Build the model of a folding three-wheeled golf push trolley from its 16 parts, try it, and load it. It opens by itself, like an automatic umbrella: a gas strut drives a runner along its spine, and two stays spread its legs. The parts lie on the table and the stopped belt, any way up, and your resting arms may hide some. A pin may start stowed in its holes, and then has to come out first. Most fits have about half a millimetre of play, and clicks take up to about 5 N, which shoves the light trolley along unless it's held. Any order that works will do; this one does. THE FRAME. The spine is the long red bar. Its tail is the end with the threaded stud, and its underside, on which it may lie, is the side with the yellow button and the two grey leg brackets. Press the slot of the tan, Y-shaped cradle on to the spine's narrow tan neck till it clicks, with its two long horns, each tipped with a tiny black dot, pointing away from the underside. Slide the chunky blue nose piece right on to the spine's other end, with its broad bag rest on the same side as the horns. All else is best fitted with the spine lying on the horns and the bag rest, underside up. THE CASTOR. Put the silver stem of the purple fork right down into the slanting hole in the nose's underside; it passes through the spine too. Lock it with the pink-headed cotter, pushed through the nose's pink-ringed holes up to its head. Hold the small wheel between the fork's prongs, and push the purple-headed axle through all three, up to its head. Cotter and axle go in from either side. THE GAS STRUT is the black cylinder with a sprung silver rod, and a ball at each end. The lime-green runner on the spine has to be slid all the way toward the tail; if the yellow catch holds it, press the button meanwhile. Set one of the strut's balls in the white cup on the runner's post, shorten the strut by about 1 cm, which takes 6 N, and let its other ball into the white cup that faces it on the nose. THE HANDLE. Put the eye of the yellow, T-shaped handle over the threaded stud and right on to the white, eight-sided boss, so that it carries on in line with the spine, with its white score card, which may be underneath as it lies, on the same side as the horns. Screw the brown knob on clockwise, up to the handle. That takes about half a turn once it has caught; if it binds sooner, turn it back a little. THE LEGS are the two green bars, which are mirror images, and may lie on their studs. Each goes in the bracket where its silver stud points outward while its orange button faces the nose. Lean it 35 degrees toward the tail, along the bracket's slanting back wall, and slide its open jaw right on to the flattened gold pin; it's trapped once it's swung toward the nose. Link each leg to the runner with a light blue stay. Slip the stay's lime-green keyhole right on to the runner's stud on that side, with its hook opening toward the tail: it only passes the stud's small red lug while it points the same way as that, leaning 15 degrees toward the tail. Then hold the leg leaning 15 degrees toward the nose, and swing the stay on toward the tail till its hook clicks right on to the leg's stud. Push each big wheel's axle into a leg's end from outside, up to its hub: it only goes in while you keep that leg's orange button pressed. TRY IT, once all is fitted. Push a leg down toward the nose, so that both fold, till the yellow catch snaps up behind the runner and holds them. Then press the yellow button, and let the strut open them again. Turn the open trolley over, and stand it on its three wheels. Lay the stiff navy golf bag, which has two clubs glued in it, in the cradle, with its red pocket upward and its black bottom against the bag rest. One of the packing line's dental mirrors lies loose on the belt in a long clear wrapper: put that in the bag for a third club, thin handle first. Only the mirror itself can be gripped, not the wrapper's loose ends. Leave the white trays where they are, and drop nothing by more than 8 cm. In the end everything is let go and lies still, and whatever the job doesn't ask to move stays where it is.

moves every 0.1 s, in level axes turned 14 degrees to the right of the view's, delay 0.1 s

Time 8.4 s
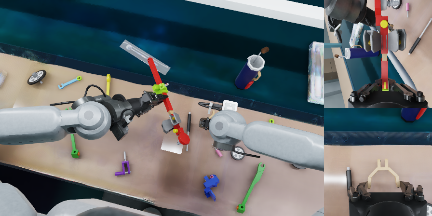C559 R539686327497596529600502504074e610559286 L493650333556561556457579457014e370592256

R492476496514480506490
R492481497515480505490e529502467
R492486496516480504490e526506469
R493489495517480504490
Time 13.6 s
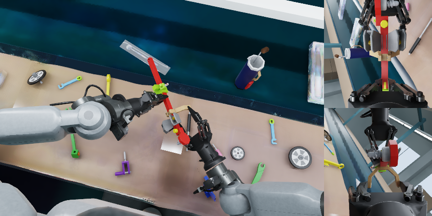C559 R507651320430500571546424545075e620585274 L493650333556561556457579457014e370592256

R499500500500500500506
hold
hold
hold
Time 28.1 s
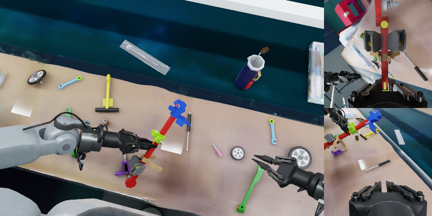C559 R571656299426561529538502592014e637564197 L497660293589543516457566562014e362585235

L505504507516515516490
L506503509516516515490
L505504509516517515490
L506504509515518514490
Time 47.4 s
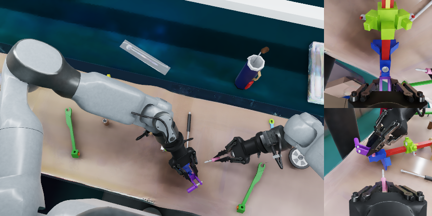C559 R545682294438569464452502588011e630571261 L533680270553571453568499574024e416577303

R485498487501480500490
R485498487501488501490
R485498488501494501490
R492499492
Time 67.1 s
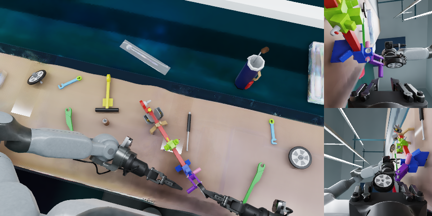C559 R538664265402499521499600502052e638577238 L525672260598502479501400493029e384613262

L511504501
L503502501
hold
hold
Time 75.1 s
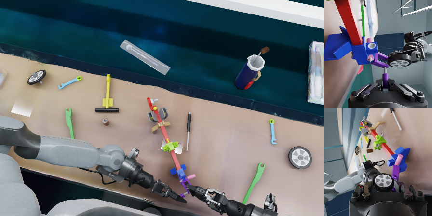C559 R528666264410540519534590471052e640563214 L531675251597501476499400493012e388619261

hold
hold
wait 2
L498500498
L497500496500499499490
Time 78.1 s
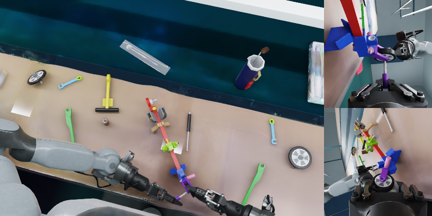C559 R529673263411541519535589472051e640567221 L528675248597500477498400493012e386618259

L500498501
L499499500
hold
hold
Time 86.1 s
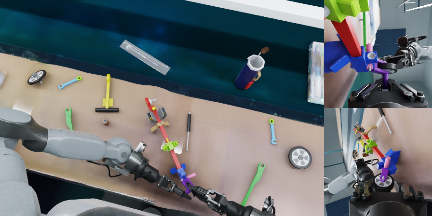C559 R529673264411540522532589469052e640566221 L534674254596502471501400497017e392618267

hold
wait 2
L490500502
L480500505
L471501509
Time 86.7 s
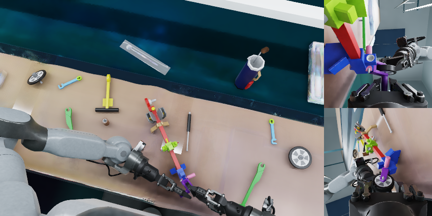C559 R529673264411540521532589469052e640567221 L532674255596502471501400497021e391617267

L470500509
L462496516501495508500
L454491522503490515500
L454484525504487519500
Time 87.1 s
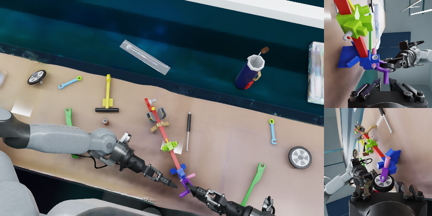C559 R529673264411539521532589469052e640567221 L517674262596511476510401496021e381607262

L461481525504486521500
L463481526504486522500
L463483527504486523500
L462487530503487524500
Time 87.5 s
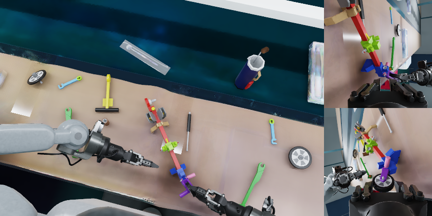C559 R529673264411539521532589469052e640567221 L499672275590544498544410497021e365587247

L460490533503488524500
L458493537504489524500
L456497539504489525500
L453502542503490526500
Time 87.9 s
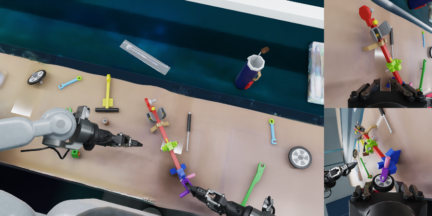C559 R529673264411539521532589469052e640567221 L482672288569571513571430504021e361577237

L451505544503491525500
L451509546504492525500e505512517
L450513546503492525500e508516522
L453518544503493523500
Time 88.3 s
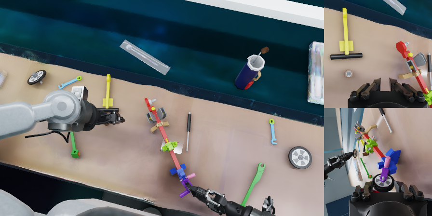C559 R529673264411539521532589469052e640567221 L457676308530592525593466515021e362578243

L452522544503494522500
L459524537503495519500
L465526531502496517500
L478523520501498510500
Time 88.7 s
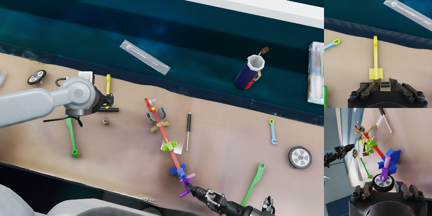C559 R529673264411539521532589469051e640567221 L438685325499595530598495522021e367584254

L487520513500499504500e505513505
L493512505e502509499
L498504501
hold
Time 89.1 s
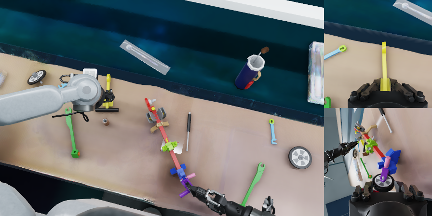C559 R529673264411539521532589469051e640567221 L433692329492595530597501523021e369588258

hold
hold
R500501500500501499514 L499508503
R500501500500501499510 L498515506501500499500
R500499499500500500507 L498519507
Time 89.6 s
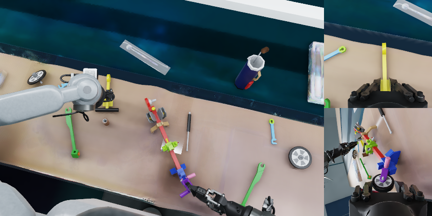C559 R529673264411540522533589469057e640566221 L432693331492595531597500523021e370588258

R500499500 L497520506
R509496498 L498517506
R518492496 L497515505501500500500
R527490497 L498509502501500500480
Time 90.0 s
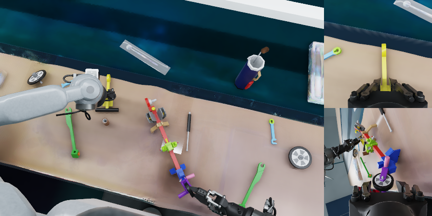C559 R531672263410539521532589469061e640565219 L432700334493594532597500523021e371591259

R530489498502501498500 L500505499499500500480
R518491509508496489500 L501501500500500499489
R505493519514491482500 L501501500500500499492
R483488531518489482493 L500491499500500500492
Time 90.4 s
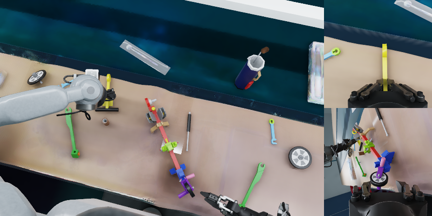C559 R539670263414548519543587476061e639560208 L431701334493594532597499523010e371591260

R471492535518488481493 L500481499500500500492
R458492537518487481490 L504472502
R453492538518486481493 L507468504e498498497
R449491535517485481492 L520470508505510499492e497499495
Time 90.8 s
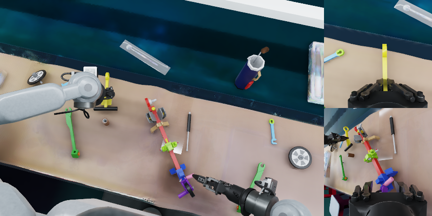C559 R530670277430568521570571504052e639564215 L432694334493595532597500523010e370589258

R448491535517485481494 L530475511509518497492
R445492534517484482492 L532483509511523498492
R445493534517483482494 L529487510512525500492
R447496533516483481500 L528493507510526502492
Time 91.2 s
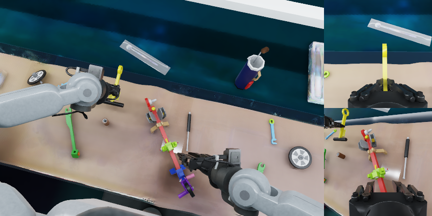C559 R514669292450582527585542532042e634576249 L443685340505589545600497496010e369588257

R448499534516484481500 L527494508509526503492
R454505529515486484500 L525496508508525504492
R461511524512488486500 L525497509507525505492
R474515515507492491500 L523499510507526507492
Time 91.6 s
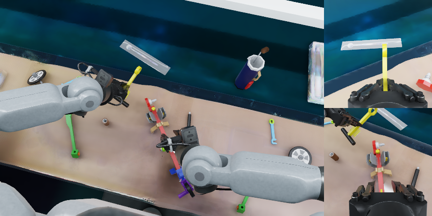C559 R499671306467586538584510553040e612583284 L454682344520583552591505458010e370587258

R482514511504495496500 L522499511506526508492
R494510504 L520501509504525508492e509484524
R498505500 L519501510504525509492e511480527
L516502511504526510492
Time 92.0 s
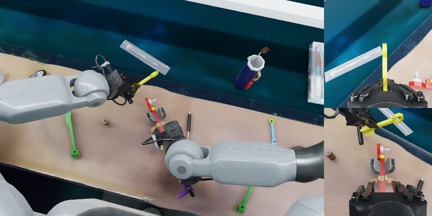C559 R493675310470586540581502558040e601585292 L464682348530582549567518428010e373584266

L515502510502526510492
L513503511501525510492
L513503511501525510492
L510504510500526510492e525474531
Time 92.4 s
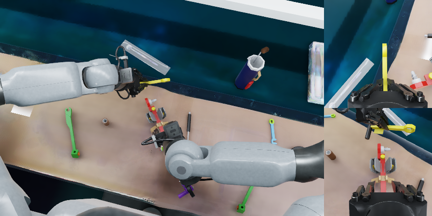C559 R493675310470586540581502558040e601585292 L471683351536585538531528409010e380577277

L509504510499526510492e528474531
L505504512498525511492
L505504510497525510492
L504504511497525509492
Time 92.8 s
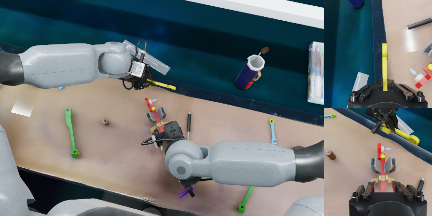C559 R493675310470586540581502558040e601585292 L476685353536591521489527404010e392568290

L502505510496525509492
L500506509495525509492
L499505509495525508492e534506518
L496505508494524508492e533511516
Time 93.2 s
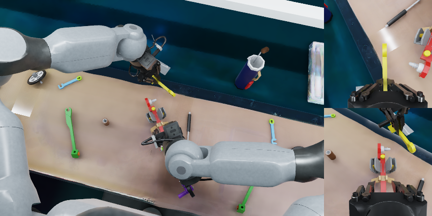C559 R493675310470586540581501558040e601585292 L479687355529596501450516415010e406565299

L497506506493524507492
L495505505493521505492
L491505503493518505492
L484505498497509503492
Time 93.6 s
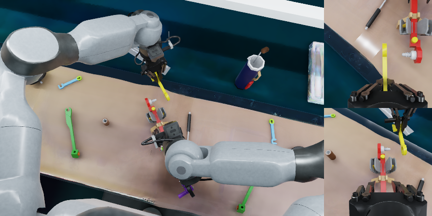C559 R493675310470586540581502558040e601585292 L478689355518597482423503437010e418569304

L484504495e487504496
L486502494e486503495
L497500497
L502499499
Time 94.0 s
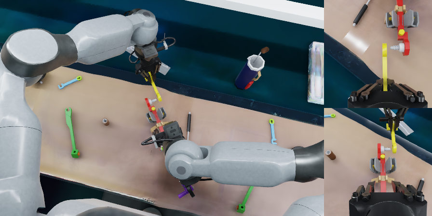C559 R493675310470586540581501558040e601585292 L473691354516597480420501440010e417571304

hold
hold
R498506503 L498498495499501500492
R496512506 L496498492
R497510504 L496498495
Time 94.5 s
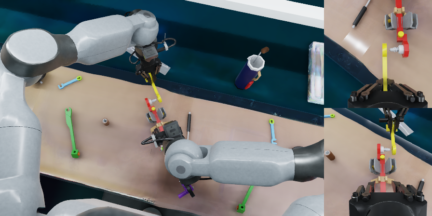C559 R492677311470586541581501558040e600586292 L473691353516597479419500441010e417571304

R497509503 L495499497
R496509503499501500500 L494499497
R497510503 L492500497
R497507502 L494500498
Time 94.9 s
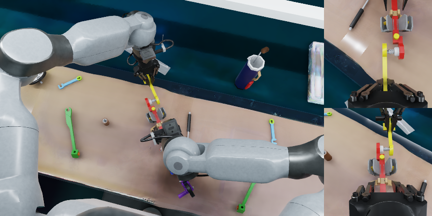C559 R492680312470586540582501557040e599587293 L472690351516596479419500441010e415570303

R497506502 L495500498
R497505501 L494499498
R498505501 L493499498
R498505501 L494500498
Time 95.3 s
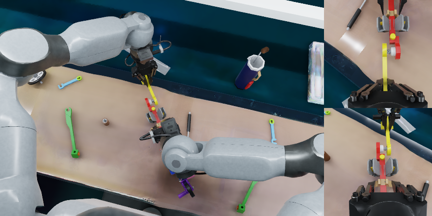C559 R491683313471587540582501557040e597589293 L470690350516596479419500441010e413569302

R498505502 L495500498
R498504501 L496500499
R499502500500500501474 L497499500
R499500499500500501474 L498499501
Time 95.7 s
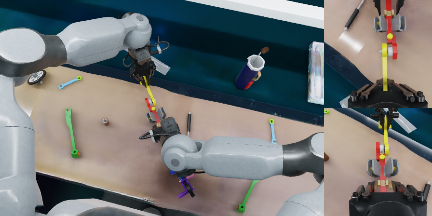C559 R490685314470587540582502557037e597589294 L469690349516596479419500441010e412569302

R500500499500500500482 L497500501
R501500499500500500490 L497500501
R501500499500500500490 L497500501
R500500499500500500490
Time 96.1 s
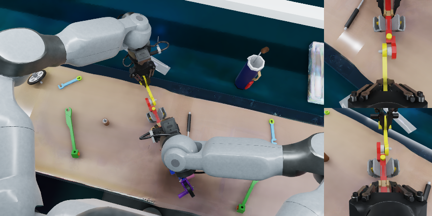C559 R490685314470586541582502557025e597590293 L468690349516597479419500441010e411569302

hold
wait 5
L499500499500501501492
L499500498
L499501497
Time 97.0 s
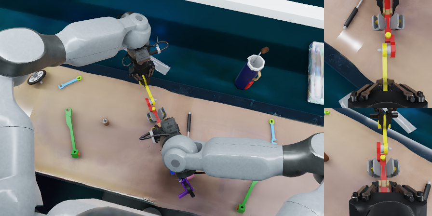C559 R490685314470586541582502557025e597590293 L468690349515597479419500441010e411569302

L498499497
L497498498
L496499499
L496501500
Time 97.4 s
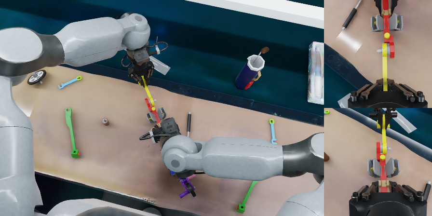C559 R490685314470586540582502557025e597590293 L467690348515597479419500441010e410568301

L496502499
L497503498
L496502497
L496500498
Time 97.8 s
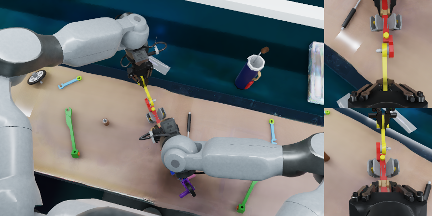C559 R490685314470586540582502557025e597590293 L466690348515597479419500442010e410568301

L497500498
hold
hold
hold
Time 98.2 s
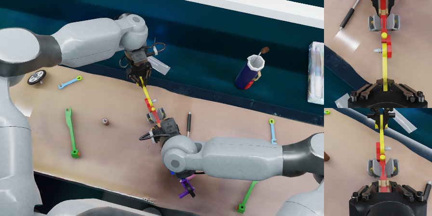C559 R490685314470586540582502557025e597590293 L466690347515597479419500442010e409568301

hold
L500500500500500500514
L500500500500500500510
L500500500500500500507
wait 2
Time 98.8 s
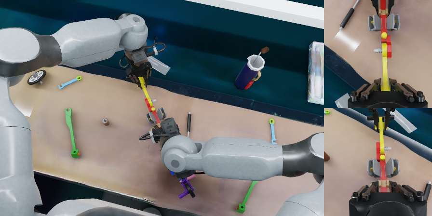C559 R490685314470586540582502557025e597590293 L466690347515597479419500442019e409568301

hold
L498490503
L497479505
L496471506
L497470505
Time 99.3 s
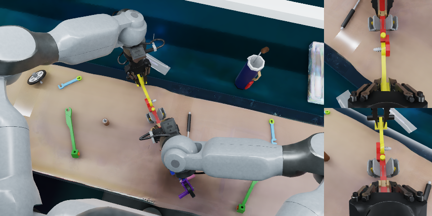C559 R490685314470586540582502557025e597590293 L464685348514597479419499441019e407565300

L485477484503497502506
L474484464506495505506
L469497443506495506510e446492462
L473506434506496505507e448503458
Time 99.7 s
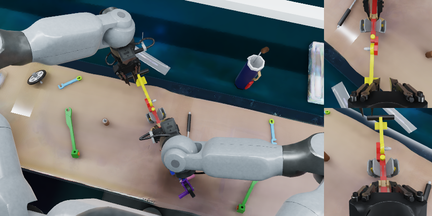C559 R490685314470586540582502557025e597590293 L454677341510599487423499436025e396558292

L475510431505496504510
L475510433505497505507
L478514444505497504505
L483519454504497503500e477515471
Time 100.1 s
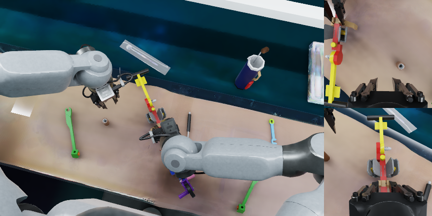C559 R490685314470586540582502557025e597590293 L442680320502600496428499430035e379558277

L491520472502498502500e489517486
L499521484
L501512497
L499505498
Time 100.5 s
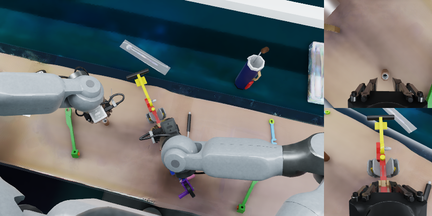C559 R490685314470586540582502557025e597590293 L437688308500600500430500428036e373563270

hold
hold
R500500500500500500514 L501507501
R500500500500500500511 L501515501
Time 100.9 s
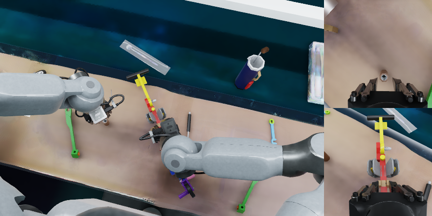C559 R490685314470586540582502557026e597590293 L437689308500600500431500428036e374564271

R500500500500500500508 L500519500500501501500
L499520499
R502490495 L499518499
R505481491 L499516499
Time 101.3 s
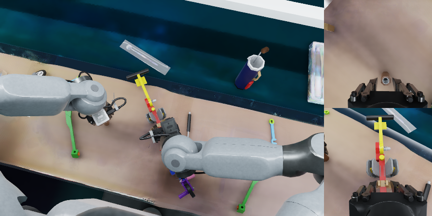C559 R490684314470587540582502557035e597589293 L437696308499600501430500429036e376566273

R506473489 L500509500500501500475
R508471488500500502500 L500503500500501500475e499505498
R510462487502501513500 L500501500500500500483
R513455488504502523500 L500501499500500500491
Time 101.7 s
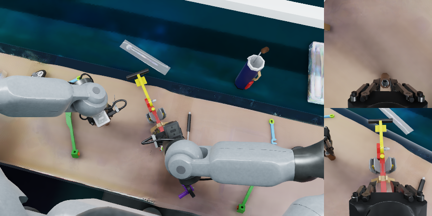C559 R492674309466585541582505557035e604585289 L437699308499600501429500429022e376568274

R522460488503503526500 L500490499500500500491
R524467491502504527500 L500480499500500500490
R526476492501504528500 L503471501500500498490
R527482493500503528500 L506467501499500496490
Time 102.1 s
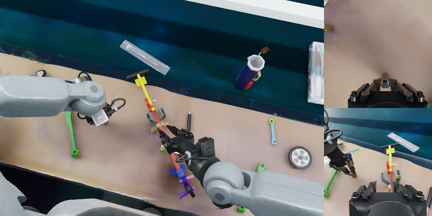C559 R495656305435562545574535558035e628579263 L436694308499600501429500429022e374567271

R530489494498502526500 L521459500497500487490
R529493496498501526500 L535453499495500478490
R527497496498499526500 L542456501495500474490e484506470
R524501494497497526500 L547462502495500473490e489512479
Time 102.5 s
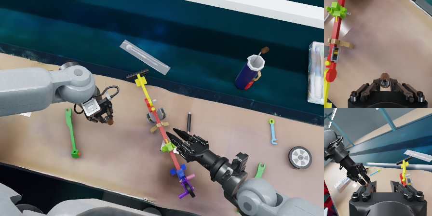C559 R503647302415529544551563559035e638575240 L448678306522597494430511429022e369563263

R521503494496496526500 L548467501493499473490
R517505493496494526500 L547469500493499473490
R511506493497492526500 L546470500493499473490
R506507493497491526500 L545470499493499474490
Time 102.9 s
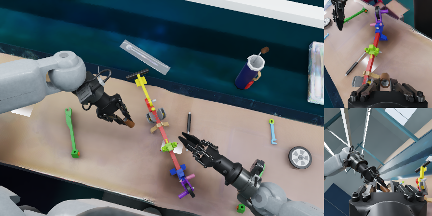C559 R512645300407493537517580558035e635581245 L471663304559579484439531427022e367568258

R497505495498490523500 L547470499494500474490e504519507
R490504496498490520500 L550469498493500474490e507524510
R484499500499494513500 L546476497494500479490
R480498502499496507500 L540482497496500484490
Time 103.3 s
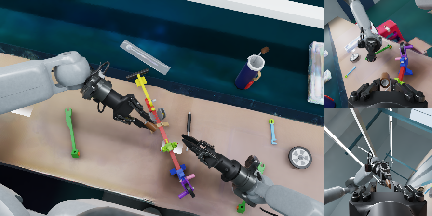C559 R512645299410465526485581556035e627596256 L492650303584550478454544423022e368574261

R487495500499498503500e495511500 L529489496497500491490
R494498500e500507494 L521494496499500496490
L511496498e502509502
L504498498e501508499
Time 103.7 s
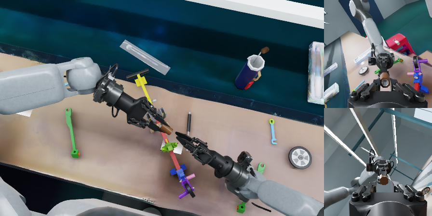C559 R508645299411462525480581555035e625600258 L503645302589539477460546421022e371577265

hold
hold
hold
hold
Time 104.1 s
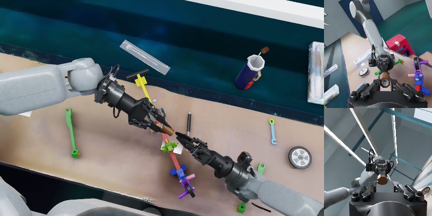C559 R508645299411462525480581555035e625600257 L504645302589538477460547421022e371579265

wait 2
R494497501
R487494503
R489494502
R490493502
R490495503
